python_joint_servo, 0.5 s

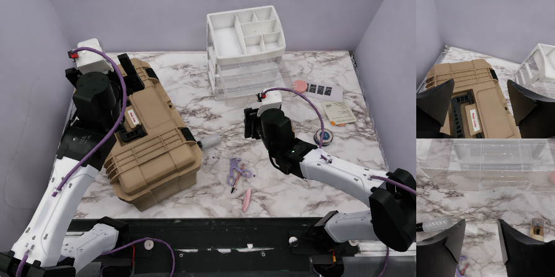R joints 38 76 41 13 25 9, 349 -113 154, 91 19 -36, 20 -98 0, 52. L joints -19 59 68 -15 -28 -13, 343 264 384, 98 16 -8, 17 -97 18, 87. Camera -165 41 952, 49 -1 -87, -2 -100 0
right.servo_j([0.669, 1.330, 0.717, 0.225, 0.432, 0.162])
right.gripper.move(0.052)
left.servo_j([-0.331, 1.027, 1.195, -0.258, -0.486, -0.235])
left.gripper.move(0.087)

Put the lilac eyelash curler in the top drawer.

right.servo_j([0.886, 1.420, 0.789, -0.146, 0.557, 0.446])
right.gripper.move(0.038)
